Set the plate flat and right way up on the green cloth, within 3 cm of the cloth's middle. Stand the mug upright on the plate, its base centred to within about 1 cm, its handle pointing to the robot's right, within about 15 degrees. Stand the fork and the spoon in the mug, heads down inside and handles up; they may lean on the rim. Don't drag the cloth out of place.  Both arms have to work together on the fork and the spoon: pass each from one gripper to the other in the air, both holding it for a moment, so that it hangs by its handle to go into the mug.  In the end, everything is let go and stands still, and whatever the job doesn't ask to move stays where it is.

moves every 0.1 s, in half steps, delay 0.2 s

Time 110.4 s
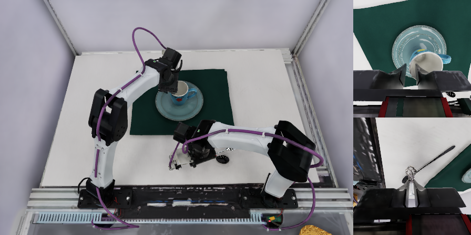C561 R522725328500600504469496595013 L488717401511588546599495485027

R454366586515546587490 L499330423549536481500
R434362594520546596490 L507328422561546476500
R417354601526546604490 L516330427566554474500
R412348605529546607490 L519330431570556473500
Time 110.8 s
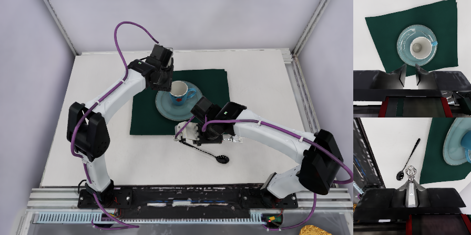C561 R522708339472595513496485599013 L485696390521580556597491476027

R406344608530546610490 L522332436570556473500
R408344608530546610490 L522338434570556475500
R403340611530546610490 L522356440562550479500
R402328615534548611490 L524374447554546483500
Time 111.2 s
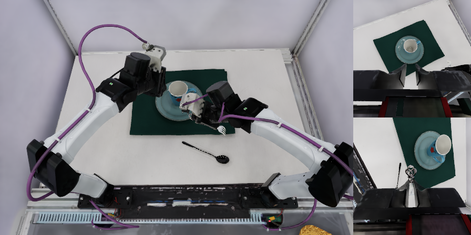C561 R513693353441573535529479593013 L484673377546557569587489451027

R411328607535544603490 L523406463542536487500
R421336602534544592490 L521432475530528491500
R441362579530536574490 L518458489521518494500
R459378560526528560490 L513472498514512496500
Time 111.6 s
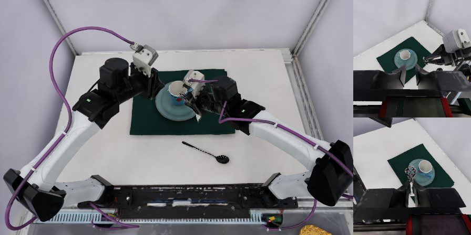C561 R502679367427540555556490582013 L485655368564535569575495434027

R480396542523520544490 L509478503511506498500
R492410529521514532490 L507480504511504498500
R495424520518508523490 L507480504511504498500
R497434514515504518490 L506480506509502499500
